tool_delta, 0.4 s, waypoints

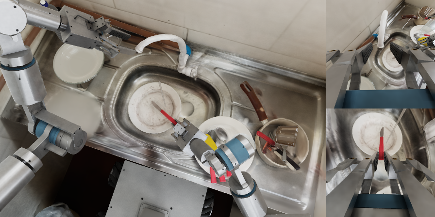R 49 881 178, -22 86 46, 62 -24 74, 14. L -107 641 382, 61 77 20, 32 -1 -95, 48. Camera 912, 0 96 26, 100 0 0

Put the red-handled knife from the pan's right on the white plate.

R500494523499507516486 L498503503500500500502
